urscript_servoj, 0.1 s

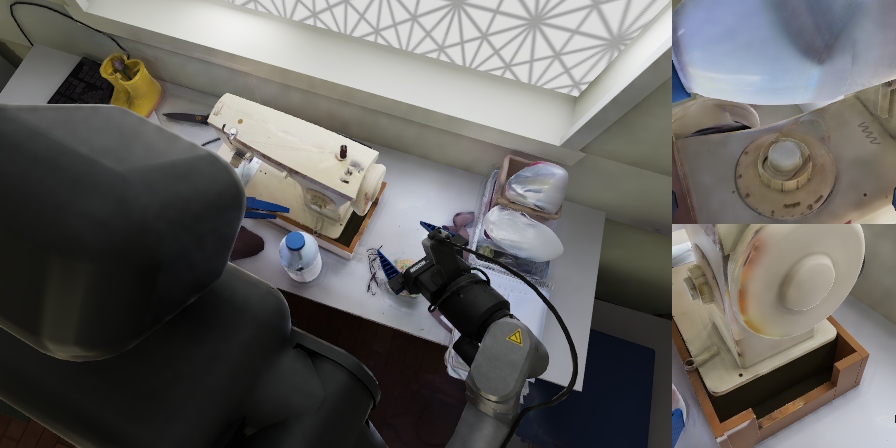R joints 16 -46 -19 -115 76 -68 21, 306 -230 229, 41 76 -50, 88 -48 0, 100. L joints 24 34 -21 -135 -112 -37 68, 248 26 200, 46 -80 -38, -2 42 -91, 100. Camera 71 -205 962, 27 14 -95, 47 -88 0
servoj([0.2715, -0.7997, -0.3386, -2.0056, 1.3286, -1.1955, 0.3713]) # right
rq_move(2) # right
servoj([0.4103, 0.6007, -0.3715, -2.3603, -1.9543, -0.6453, 1.1787]) # left
rq_move(2) # left

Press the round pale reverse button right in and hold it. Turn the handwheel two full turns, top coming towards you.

halt
